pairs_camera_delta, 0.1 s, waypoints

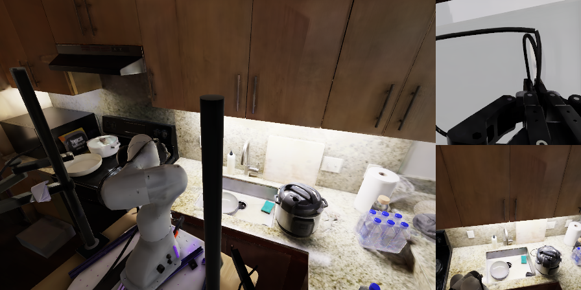R -483 532 1388, 0 88 47, -53 40 -75, 6. Camera 1182, 0 -88 -48

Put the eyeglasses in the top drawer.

position x=+6 y=+5 z=+2 rotation rx=+0.1 ry=+0.9 rz=+0.1 grip=-6
